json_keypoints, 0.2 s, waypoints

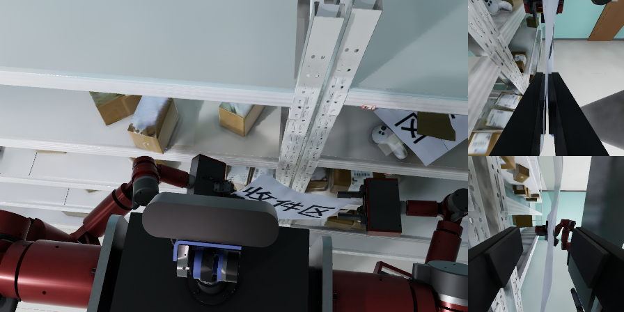R 296 -300 32, -1 99 -14, -100 -1 0, 50. L 284 -18 47, 0 -84 -55, -100 0 1, 2. Camera -93 -42 1127, 42 4 -91, 10 -100 0
{"right": {"points": [297.1, -418.7, 48.5, 331.2, -299.6, 31.7, 261.1, -300.2, 31.4]}, "left": {"points": [285.1, 82.3, 113.2, 273.6, -17.9, 47.3, 295.4, -18.0, 47.2]}}

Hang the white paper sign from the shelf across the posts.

{"right": {"points": [297.0, -416.6, 48.4, 331.2, -297.5, 31.4, 261.0, -298.0, 31.3]}, "left": {"points": [285.0, 82.5, 112.9, 274.5, -17.8, 47.2, 294.5, -17.9, 47.0]}}
